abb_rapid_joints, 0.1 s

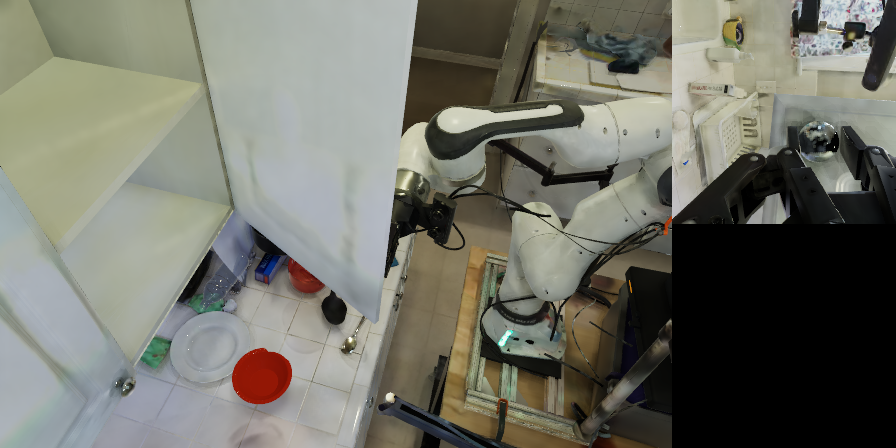R joints 16 -43 3 -149 84 113 -10, 321 334 520, 3 97 -23, 0 23 97, 31. Camera 229 827 1214, 21 -64 -74, -95 -31 0
MoveAbsJ [16.0,-42.6,3.0,-148.8,84.2,112.5,-10.1], vmax, fine, tool0;
g_MoveTo 30.8;

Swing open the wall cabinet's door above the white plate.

MoveAbsJ [14.0,-45.6,-5.5,-151.0,77.1,103.8,-10.5], vmax, fine, tool0;
g_MoveTo 0.2;
